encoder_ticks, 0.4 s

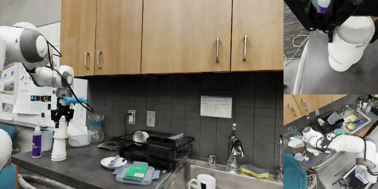R joints 25 18 2 -93 2 113 -61, 583 305 190, -1 5 -100, 100 -6 -1, 63. Camera -173 -529 381, 91 41 1, 41 -91 3
2335,2254,2069,984,2073,3333,1352,63

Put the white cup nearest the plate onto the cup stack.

2354,2263,2067,1020,2045,3299,1399,62
